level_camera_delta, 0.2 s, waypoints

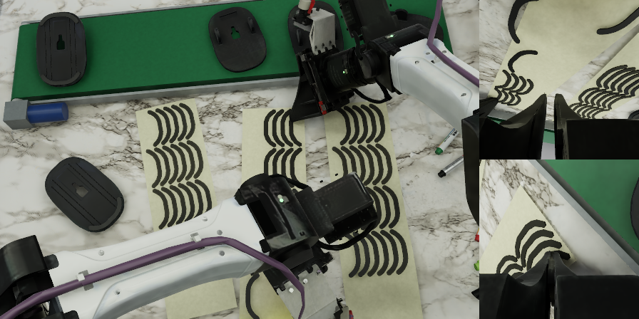R 15 834 429, -76 64 11, 58 59 57, 0. L -25 770 210, 2 99 13, -86 8 -51, 10. Camera 852, -9 92 38, 100 9 0

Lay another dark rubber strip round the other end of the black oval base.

R502507498498501496500 L545506482488548507499
